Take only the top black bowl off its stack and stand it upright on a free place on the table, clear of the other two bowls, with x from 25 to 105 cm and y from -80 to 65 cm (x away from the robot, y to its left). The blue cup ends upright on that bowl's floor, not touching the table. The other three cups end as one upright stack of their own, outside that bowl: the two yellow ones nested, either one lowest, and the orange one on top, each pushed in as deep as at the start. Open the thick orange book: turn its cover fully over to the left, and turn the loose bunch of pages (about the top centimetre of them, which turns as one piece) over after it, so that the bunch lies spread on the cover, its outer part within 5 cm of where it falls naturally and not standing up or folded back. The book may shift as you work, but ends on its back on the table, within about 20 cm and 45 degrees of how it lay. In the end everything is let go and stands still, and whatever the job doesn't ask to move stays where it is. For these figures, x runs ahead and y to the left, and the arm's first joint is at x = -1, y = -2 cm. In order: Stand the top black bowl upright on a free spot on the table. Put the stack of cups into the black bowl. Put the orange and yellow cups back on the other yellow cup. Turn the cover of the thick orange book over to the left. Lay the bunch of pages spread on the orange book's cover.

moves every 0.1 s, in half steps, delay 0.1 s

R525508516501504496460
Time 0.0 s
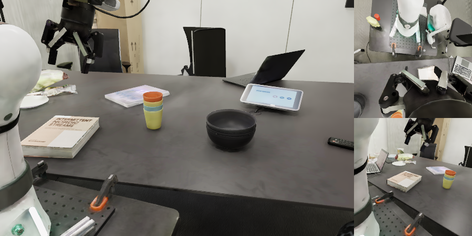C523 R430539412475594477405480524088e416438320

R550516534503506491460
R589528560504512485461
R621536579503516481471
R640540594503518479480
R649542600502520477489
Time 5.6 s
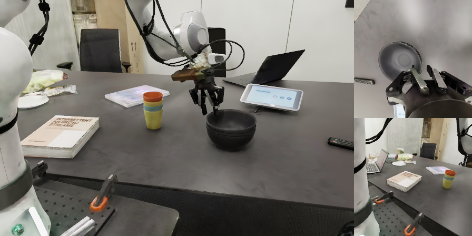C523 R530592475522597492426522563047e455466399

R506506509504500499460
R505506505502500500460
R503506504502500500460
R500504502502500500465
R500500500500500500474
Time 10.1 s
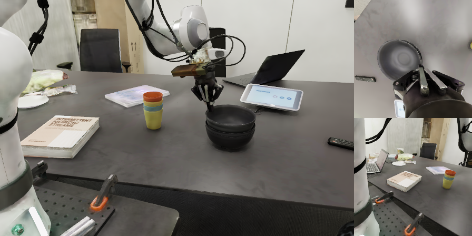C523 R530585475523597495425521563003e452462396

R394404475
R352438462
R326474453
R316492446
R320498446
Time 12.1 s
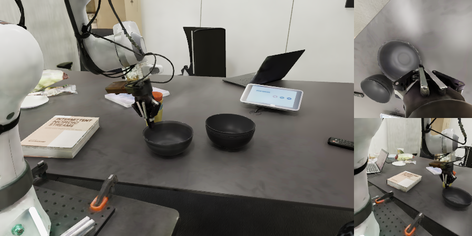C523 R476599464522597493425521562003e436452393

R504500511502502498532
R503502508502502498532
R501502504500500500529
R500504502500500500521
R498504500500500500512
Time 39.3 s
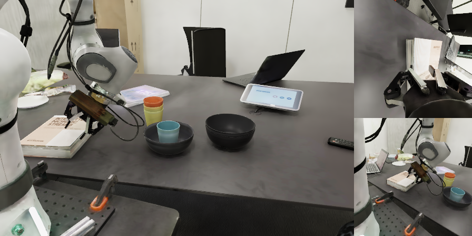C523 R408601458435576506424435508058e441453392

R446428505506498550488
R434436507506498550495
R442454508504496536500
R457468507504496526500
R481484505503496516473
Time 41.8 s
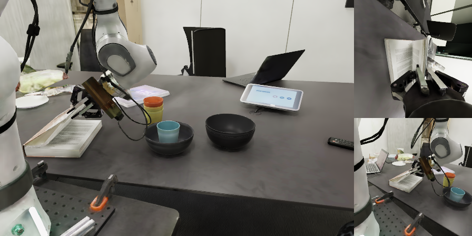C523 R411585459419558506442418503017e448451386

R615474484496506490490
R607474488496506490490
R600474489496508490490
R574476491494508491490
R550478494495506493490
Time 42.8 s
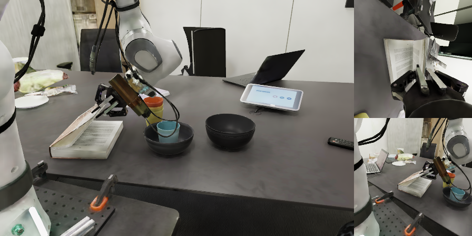C523 R429584457421561506439421503017e451451383

R513484496495506497490
R505488495
R495494495
R487496494
R485498494
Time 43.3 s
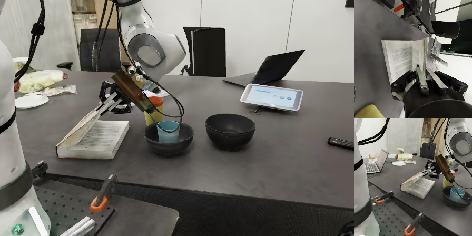C523 R433582457423563507437423506017e450449382

R485500494
R487502494
R489502496
R489504496
R491504497
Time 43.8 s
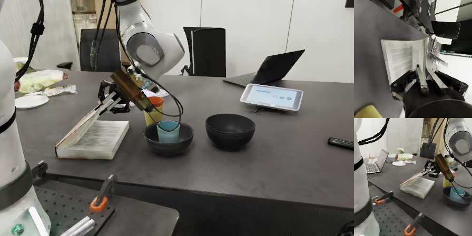C523 R432581457423563507437423507017e449449381

R494504499
R494502501
R496502503
R499502504
R501502504
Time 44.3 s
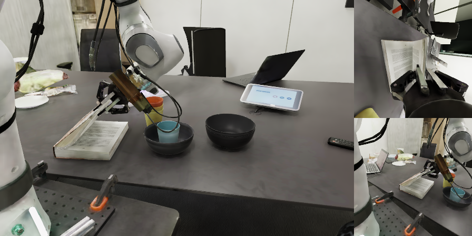C523 R431582456422562507438422507017e447448380

R501502504
R485486505501498480490
R469468507499498460490
R453454508493496438490
R442442506491496422490
R438438503487494415490
R441444500485494413490
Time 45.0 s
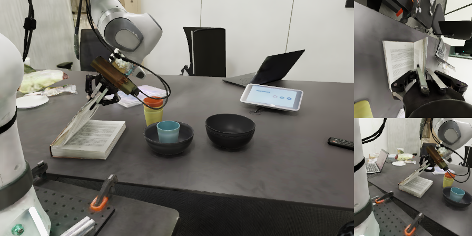C523 R423576457438579501422438508015e437442376

R443454500482494416490
R443464500478494421490
R446476507477498423490
R445482513475498425490
R443492520473502427490
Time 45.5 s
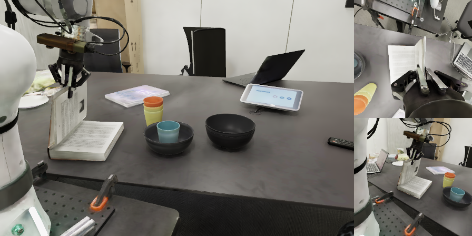C523 R406567455488598483401489508014e422438369

R438500529473504427490
R432510542479506435525
R424516552486506440525
R420528556492506453530
R411540562500504464521
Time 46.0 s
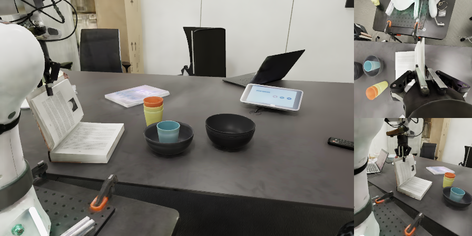C523 R392567452527590467405531507031e417444381

R413560562504502477524
R419574561506502487516
R431588558507502495523
R443596556506502497518
R453604555508500499520
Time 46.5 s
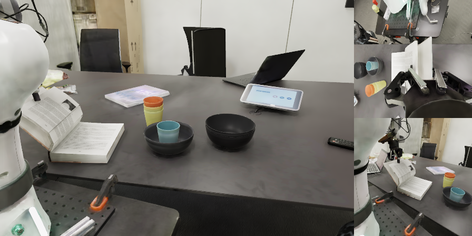C523 R378576453536587465409540507062e412453395

R456610554509500503512
R462616553511500504519
R466618552511500504511
R475614553513500504510
R479610552513498502500
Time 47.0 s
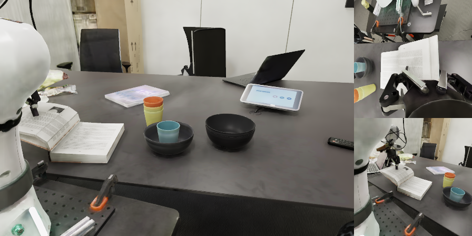C523 R371595453535586463409540507087e408463405

R472592551513498506500
R464578553514498510500
R450554553513500518500
R432542554515500528500
R430506555515500542500
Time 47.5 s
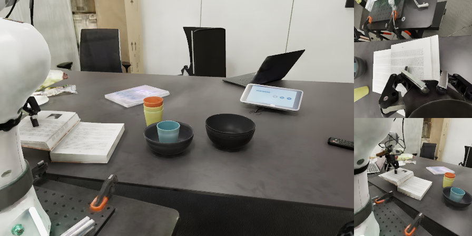C523 R370601453535586463409540507088e407467408

R428472555518500556500
R474420539514500556500
R517376530513500555500
R541372524514498544500
R545384517514498536500
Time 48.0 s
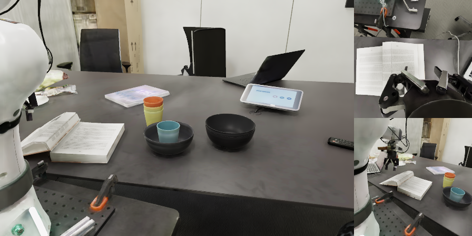C523 R362592458509593465401513510088e414462405

R530428511514498524500
R512466510515498514500
R498492514514496510500
R493502517512498508500
R492504524512498508500
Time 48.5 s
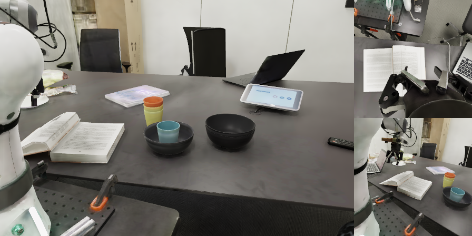C523 R368580457500594467401503510088e421451394

R495500527512498508500
R496498525509500507500
R499498516507500503500
R500498510
R501498504
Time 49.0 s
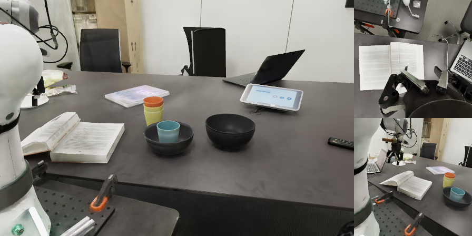C523 R367581460497596471400499510088e421451394

hold
hold
hold
hold
hold
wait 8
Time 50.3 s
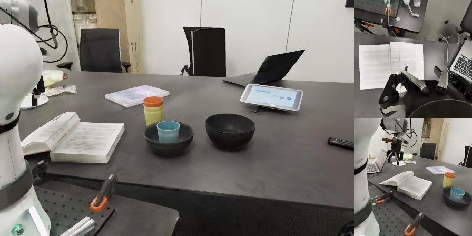C523 R367580460497596471400500509088e421451394

hold
hold
hold
hold
hold
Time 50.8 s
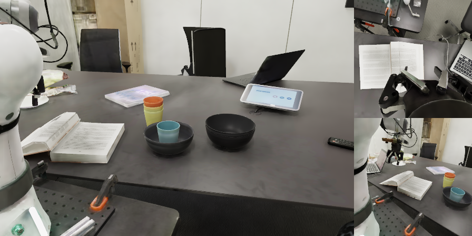C523 R367580460497596471400500509088e421451394

done
